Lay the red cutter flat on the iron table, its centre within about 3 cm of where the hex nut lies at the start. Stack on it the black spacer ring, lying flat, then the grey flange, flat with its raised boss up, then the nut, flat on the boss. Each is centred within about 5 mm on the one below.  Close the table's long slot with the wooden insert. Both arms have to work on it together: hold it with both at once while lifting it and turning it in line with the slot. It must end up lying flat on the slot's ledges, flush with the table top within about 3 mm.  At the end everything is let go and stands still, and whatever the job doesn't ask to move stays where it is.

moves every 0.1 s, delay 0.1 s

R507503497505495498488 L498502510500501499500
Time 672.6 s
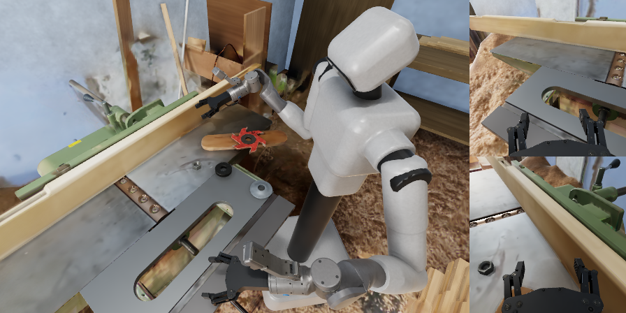C546 R461655466413529461459499591072e582679473 L481652302404525511512502599073e613673312

R513506495510489495488 L496504520499502497500
R515507495512488495492 L494505530499503496500
R513507496511489495500 L493504535498504496500
R510506497508492496500e505486535 L494503531499504497500
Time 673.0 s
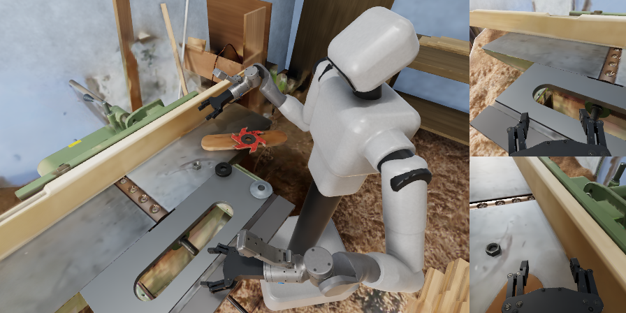C546 R466657464421539453446490584061e583676482 L480655311405530513514502599073e611673312

R509505498507493496500e506483535 L494504530499503497500
R512508497509491495500 L493506533498503496500
R512507496509491496500 L493504535499504496500e485500495
R511506496508491496500 L493503535499504496500e483499495
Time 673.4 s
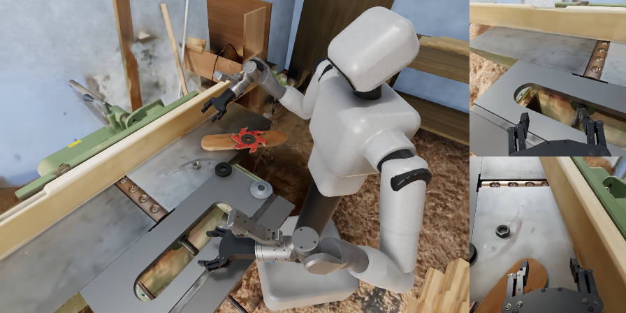C546 R470658462429549450436485575061e584669496 L477657323408535516519503598073e605674313

R512507496508491496500e502475534 L493505536498504496500
R510506497508491496500e503471535 L493504536499505496500
R511509498510491495500 L493504535499504496500
R512507497509491496500 L492504535498504496500
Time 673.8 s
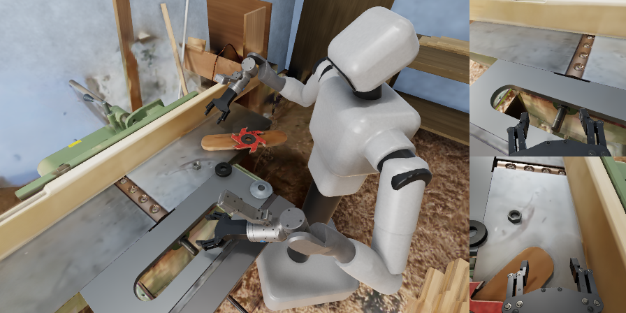C546 R475660461439559447426480564061e584660507 L475659337411542520524504597073e597675313

R511506497508491496500 L493505535499504496500e477501504
R511506497508491496500e497467527 L493505534499504496500e477497497
R511505496509491496500e497462528 L493506536498504496500
R511508499510492496500 L493505533498504496500
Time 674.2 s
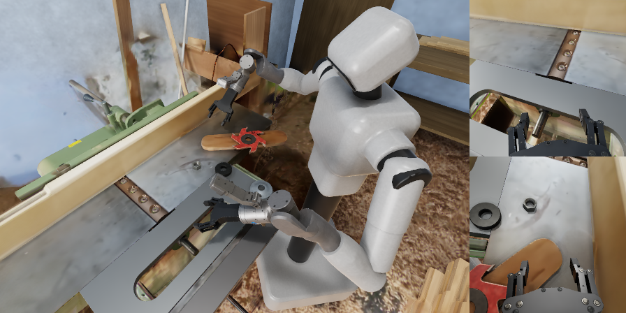C546 R480662459449568447417478551061e582650516 L472662351415547524529503596073e588675314

R512507497509491496500 L493505533498504496500e473488488
R512506496508491496500e492466517 L492506533497503496500
R510505497508492496500e492463517 L493505533498504496500
R511507499509491496500 L493505535499504496500e471490502
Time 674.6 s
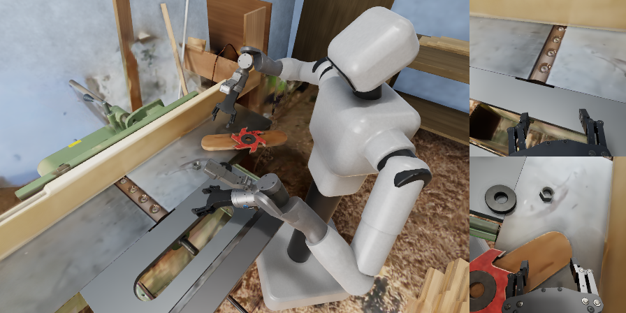C546 R485664457461578451409477536061e579636524 L469665366421554527535503594073e576671312

R512506498509490496500 L492505534498504496500
R511505497508492496500e488464509 L493505533498504496500
R510504497508492496500e488458509 L493505534498504496500e472491511
R511507499510491496500 L493506535498504496500e472490512
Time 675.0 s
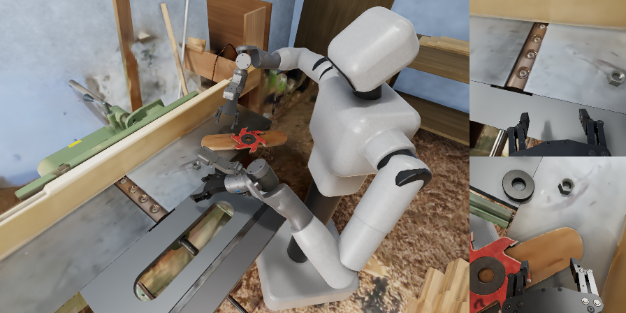C546 R489666456470584455405479523061e575623527 L467667378425559530539503592073e566668316

R510506499509491496500 L493504533498503496500
R510504498509491496500 L493505534499503496500
R510504500510491497500 L493506536499504495500e475489517
R510506502510492497500e485452490 L494506533498504495500e476486513
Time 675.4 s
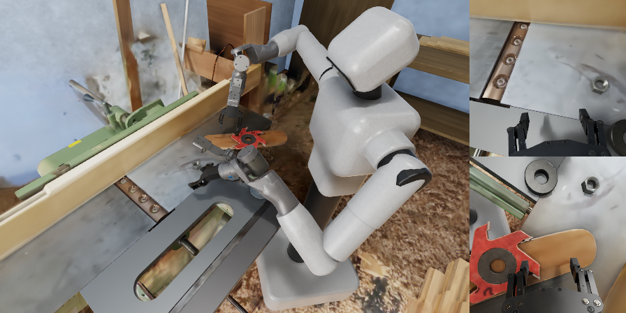C546 R494668454481590462402483507061e569601528 L464670392430564532543502590073e557666323

R512507498509492496500 L492504531498503497500
R512506497509490496500 L493505534499503496500
R511505497508491496500 L494506532499503496500e478483515
R511505497507492496500 L495504527498503496500e478480507
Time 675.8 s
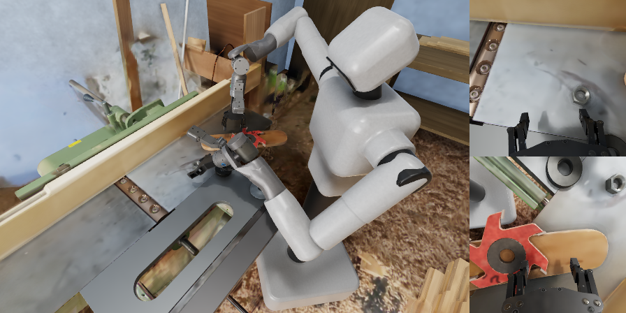C546 R498670453490595472401487493061e562586523 L462672406436569534547500588073e548661330

R509504497507493497500e486495493 L494503519497502498500
R507503498506494497500e488501496 L495502517499502499500
R507503496503495497500 L497503514500502498500e488485501
R505502498503496498500 L497502511e487482497
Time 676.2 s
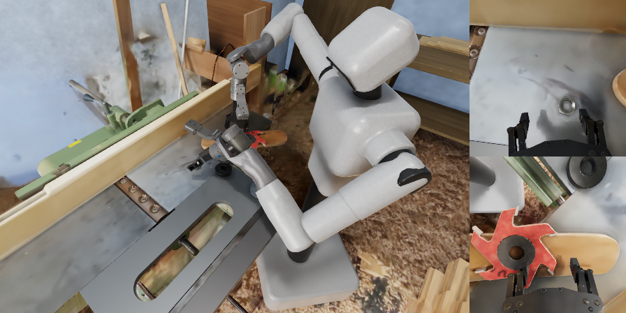C546 R502671452497598480402493483061e557582520 L460674414440572535551500586073e542656333

R503501500503498499500 L496500505
R503501499503497499500e494503498 L498501505499500499500
R505502498503496498500e492504498 L499501506e490484497
R506503497503496498500 L499501507499501499500e489480493
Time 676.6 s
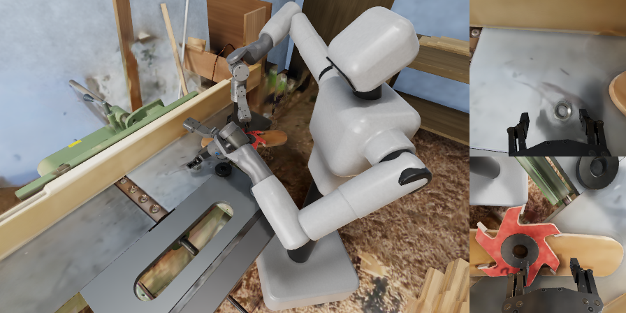C546 R503672452500599485403496477061e554580518 L460674418442573536551498586073e538650333

R506503498504495498500 L496501503
R506502498505495498500 L498501505
R504501499503497499500 L500501505e493485496
R502500499e498507502 L499500502e493485494
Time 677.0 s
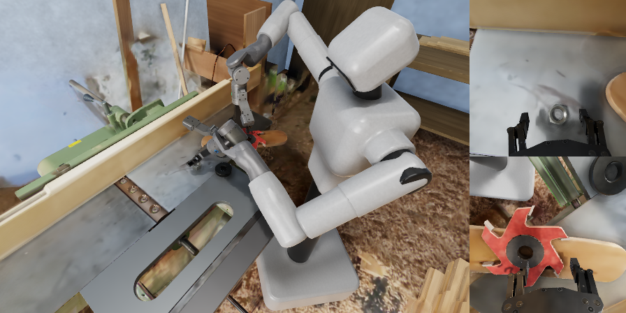C546 R505673451502599490404499472061e551579516 L459675420443574535552499586073e536646332

Re499509504 L497499497
R501501499
hold
hold
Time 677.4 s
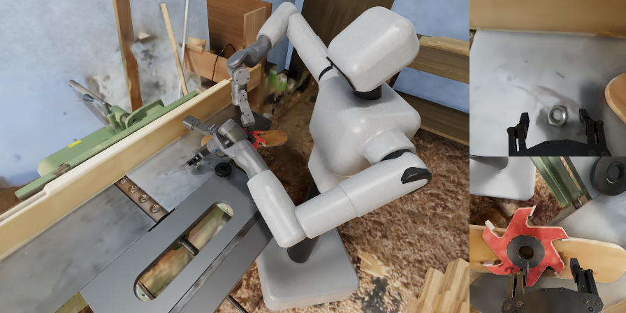C546 R505673451503599490404500472061e551581517 L459675420442574535552500586073e534643331

hold
R502508500 L500509502500501499477
R504516501500499500500 L500517505500501499477
R503512501 L500514503499500500485
R503511501 L501513504e498495498
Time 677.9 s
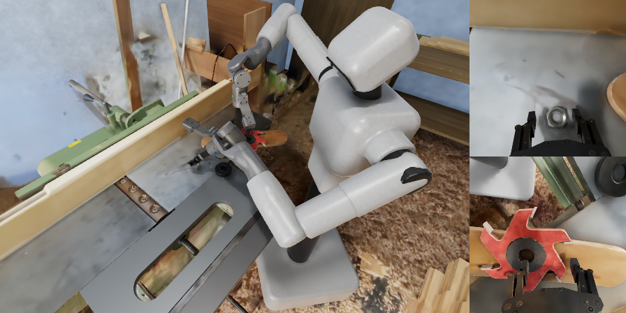C546 R506676451503599490404500471061e550582517 L459678421443574535552500585052e534643331

R501512501e497513504 L500513503e497494497
R502510501e498513504 L499510500
R503509499 L500508500
R501508500 L500508500
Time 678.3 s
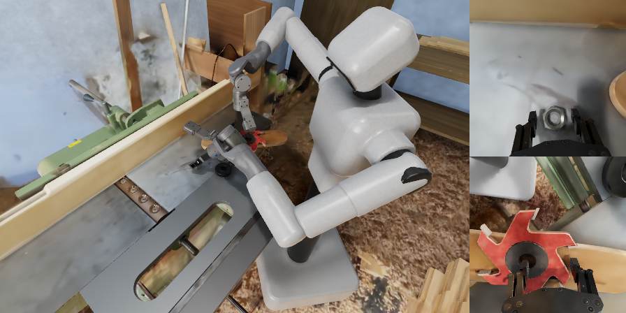C546 R507680452503599490404500471061e549585518 L459683422443574535552500585051e534642331

R500508501 L501509501
R500505501 L500507500
R500505501 L500506500
R499506500e498510502 L500506500e499497498
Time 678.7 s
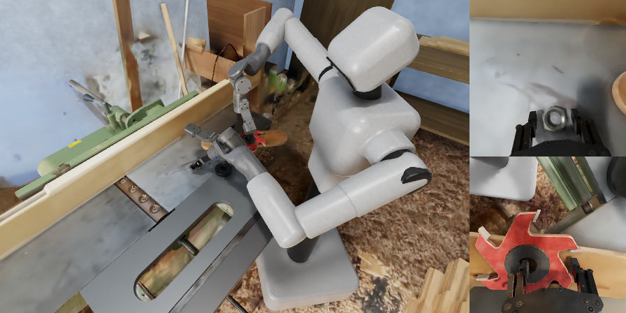C546 R507682451503599490404500471061e549586518 L459685422443574535552500585051e534643331

R500507501e498511503 L501507500e499497498
R500508501 L500506499
R500508503501500499460 L500504500500500500460
R500506503501500499460 L500502500500500500460
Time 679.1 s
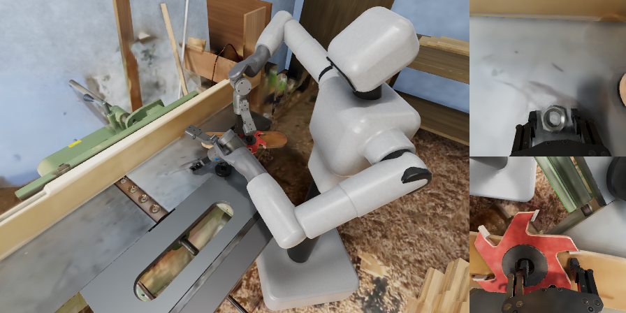C546 R507684451503599490405500470055e548588518 L459687422443574535552500585044e534642330

R499501501500500500460 L500501500500500500462
R500501501500500500460e501505502 L500501500500500500465
R500501501500500500460 L500501500500500500465
R500501500500500500460 L500501499500500500465
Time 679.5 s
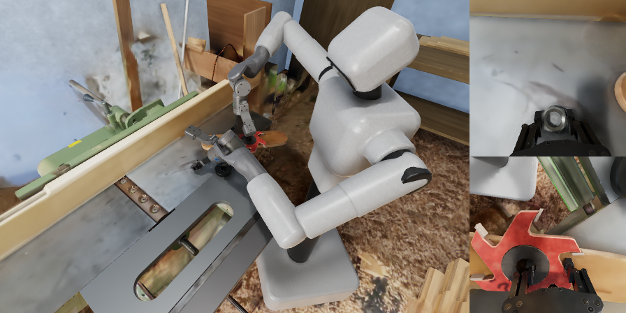C546 R507685452503599490405500470046e548589518 L459687422443574535552500585035e534642330

hold
hold
R500495501 L500491499
R500490501 L500480498
R499485499 L494478486
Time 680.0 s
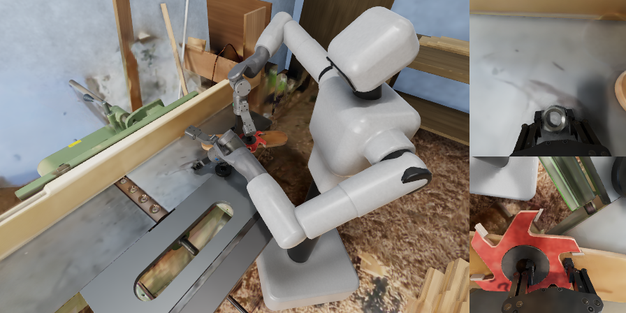C546 R508684452504599491405501470046e549589519 L459685421444575534552500585035e534642329

R497482498 L488483473
R498483498 L488490471
R498486498498501501490 L488493473
R498488498497502500490 L488495471
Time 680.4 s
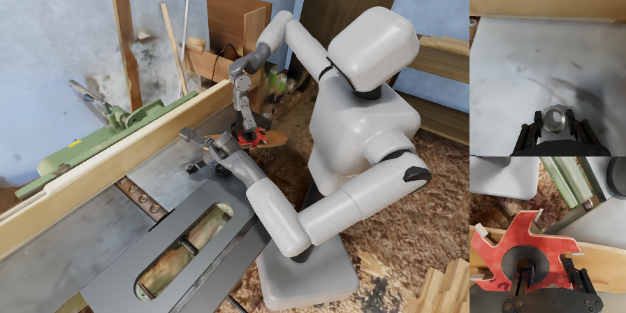C546 R507679452504599490404501471046e551589520 L456682411444575535553500585035e535639322

R498488497496502500490 L487497465
R497488498495503501490 L487496466
R496489498494504500490 L487496466
R497489498494504500490 L487497466
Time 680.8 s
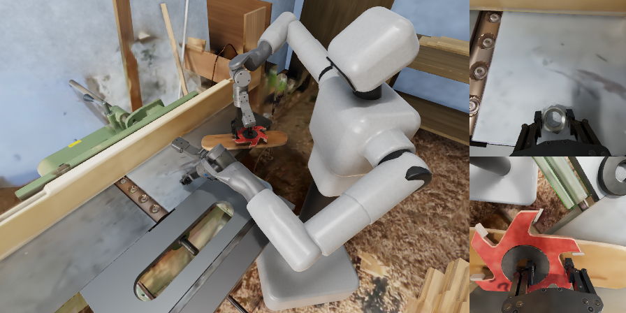C546 R508676452505599484403501475046e554591522 L451682397443574535553499585035e538636314

R497489499494505500490 L487498466500500500490
R497489498493505500490 L488499466
R498489498493504500490 L487498465
R497488499493504500490e512505505 L487498466
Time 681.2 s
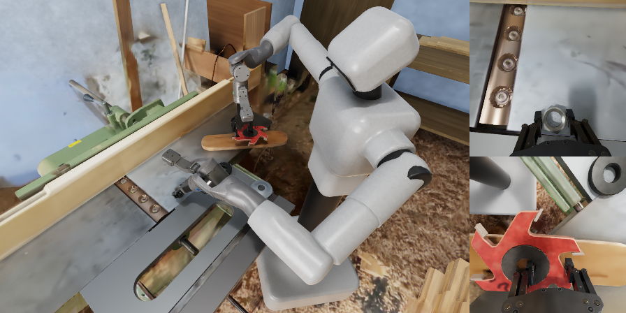C546 R508674452505597476402500480046e558594524 L447683385444575536553499585035e541633307

R497488499493505500490e512504505 L486497466500500501490
R495489500494505501490 L487497466
R496492499496503500490 L491497479
R498493499496502500490 L493497484
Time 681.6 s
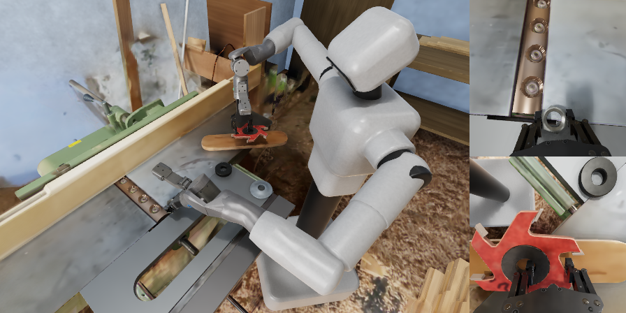C546 R507671451504595468401500486046e563597526 L442683372444575535553499585035e543630302

R499492499496502500490 L493497485
R499492499496503500490 L491497480
R498493500496503500490 L493497485
R498493499497502500490 L494497489
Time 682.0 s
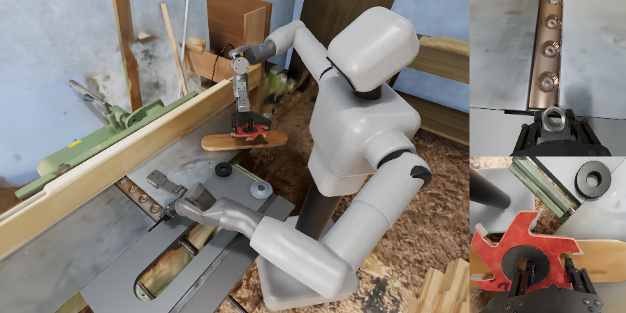C546 R507669451504593464401500490046e565599527 L440684365444575536553499585035e544628300

R498493499 L496496492500501501490
R498493499497501500490 L496496494
R498492499496502500490 L496496494
R498492499496502501490 L496497494
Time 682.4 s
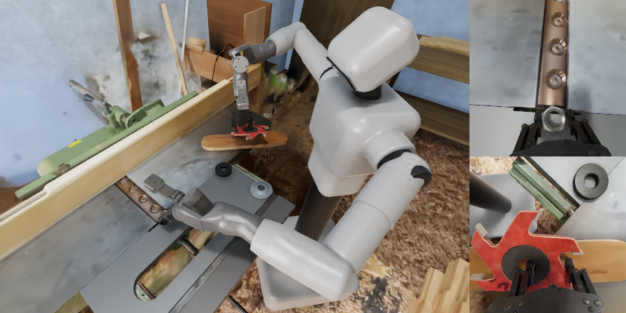C546 R507669451504592461400501492046e566601528 L439684362444575536554499584035e544627300

R498492499497502501490 L496496494
R498493499497502500490 L496496494
R499493499 L496496496
R499494500 L497496498
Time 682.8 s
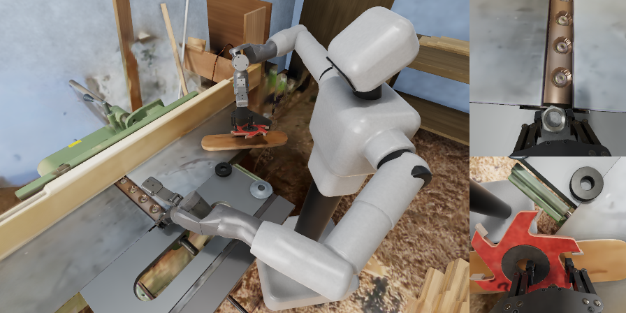C546 R507667451503590457400501495046e568603528 L438684359444575536554499584035e545627299

R498495500 L498496500
R497495500 L499496501
R497495500 L499497500
R498495500 L499497501
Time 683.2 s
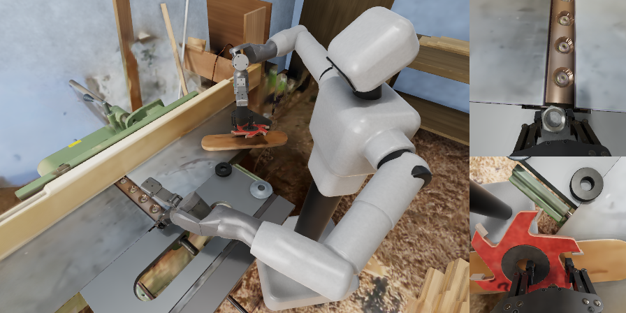C546 R507667451503590457400501495046e568604528 L438683359444575536554499584035e545626299

R499497499 L499498501
hold
hold
hold
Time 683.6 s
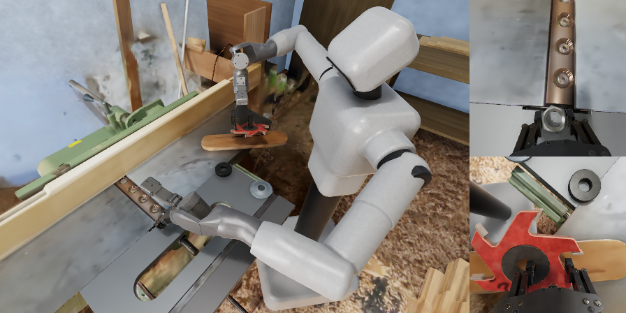C546 R507666451503590457400501495046e568604528 L437683359444574536554500584035e545626299

hold
R500500500e502503501
R499500502500501500490e503503501
R498501504500503500490e504504501
R497501505499504500490e505504501
R495501505499504500490e505505501
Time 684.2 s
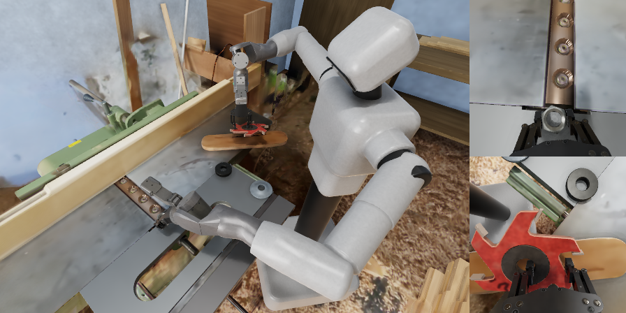C546 R506666452502590456400500497046e569605529 L437683359444574536554500584035e545626299

R494500506499504500490e504505501
R493500505499505500490e504507501
R493501504498505500490e503509501
R492501503497505500490e503512500
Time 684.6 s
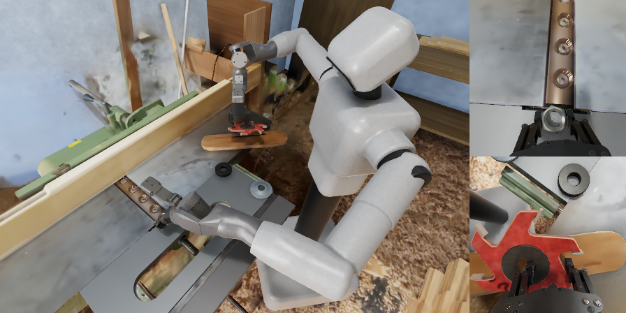C546 R504666453499589455400501503046e570607529 L437683359444574536554500584035e544626299

R492501501497505500490e501515500
R491500498497504500490e498517499
R488498495497503501490e495518498
R487496493498503501490e492517498
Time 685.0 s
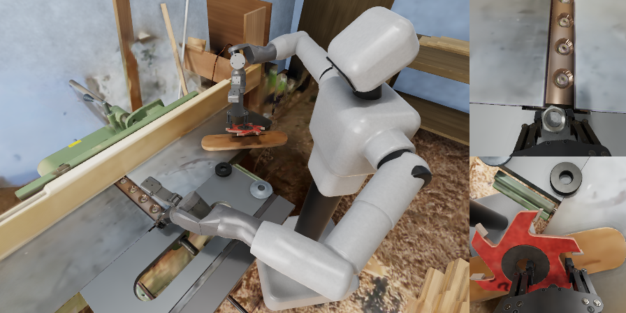C546 R501668454497587452401503511046e570611529 L437683359444574536554500584035e544626299

R489496489497502501490e490512497
R490498489e490509497
R491500489e487508496
R490498488e486506496
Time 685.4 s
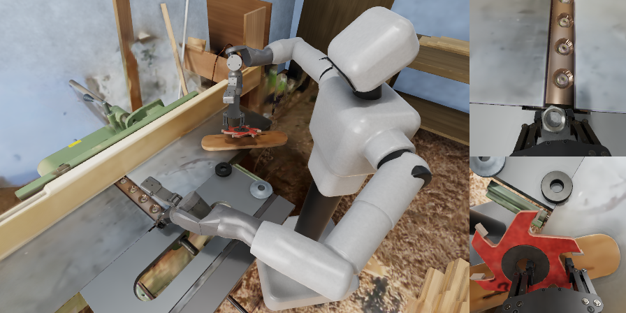C546 R498668450496586450401503512046e566615528 L437683359444574536554500584035e544626299

R490497488500499500490e484504495
R490497488500498501490e484502495
R492497489501498501490e485500495
R492498490502498501490e485498495
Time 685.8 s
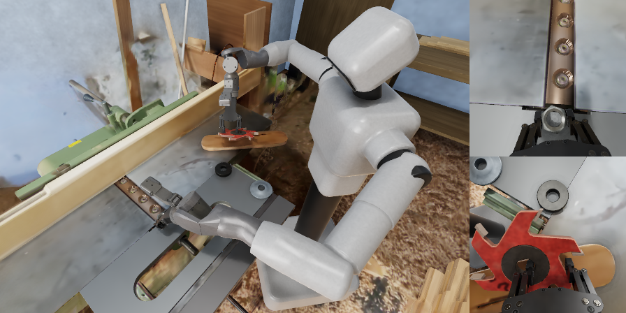C546 R494668445497587450401503511046e560616526 L437683359444574536554500584035e544626299

R492497492503498501490e485496495
R492496493503498502490e487495495
R493496495503499502490e489495496
R494497496503499501490e491495496
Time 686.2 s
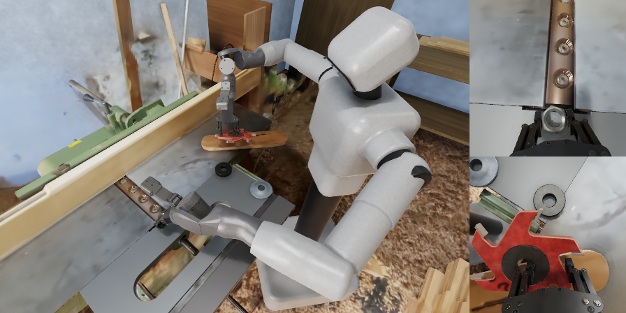C546 R491667443497589454400501509046e555615524 L437683359444574536554500584035e544626299

R495498498e492495497
R496498498502499501490e495496498
R498498498e496498498
R499499498e498500499
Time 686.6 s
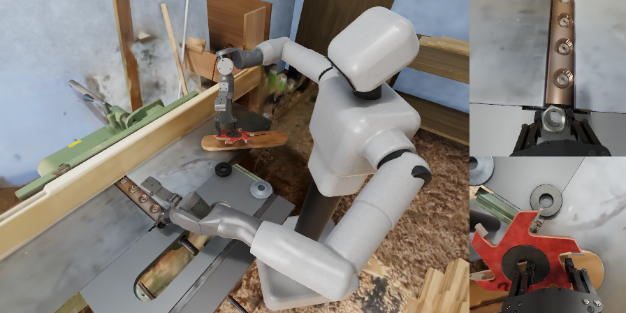C546 R490667442497590456400500508046e552613523 L437683359444574536554500584035e544626299

hold
hold
hold
hold
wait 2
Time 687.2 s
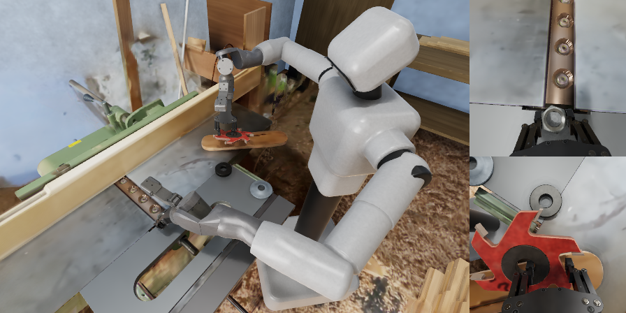C546 R490667442497590456400500508046e551613522 L437683359444574536554500584035e544626299

R492502496502500500490
R483506492504500500490
R475509487506499500490
R472511485507499499490
